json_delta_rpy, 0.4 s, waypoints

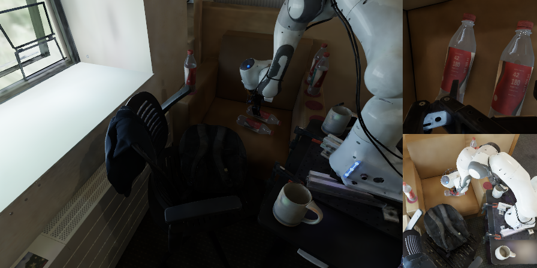R 455 -402 -146, -17 -45 -88, -19 89 -42, 88. Camera 119 683 588, 43 -63 -65, -82 -57 1

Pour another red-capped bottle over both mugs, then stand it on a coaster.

{"arm": {"position": {"x": 14.3, "y": 34.9, "z": -28.9}, "rotation": {"roll": 7.6, "pitch": -2.6, "yaw": -10.2}}}
